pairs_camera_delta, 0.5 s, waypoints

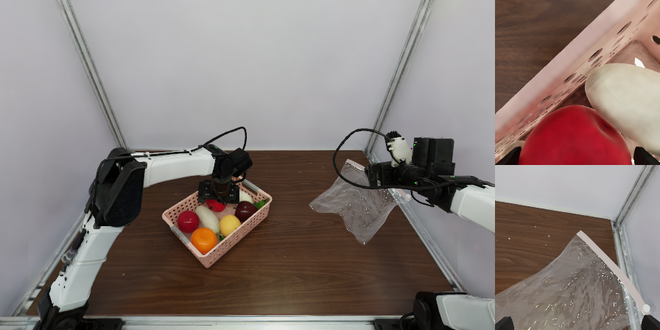R 402 10 694, 2 -16 99, 99 -16 -5, 95. L -102 121 812, -17 50 85, 99 6 16, 85. Camera 651, 0 -78 -63

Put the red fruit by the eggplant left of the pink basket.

R: position x=+0 y=+0 z=+0 | L: position x=-2 y=+8 z=+6 rotation rx=-1.3 ry=+1.0 rz=+0.2 grip=-1
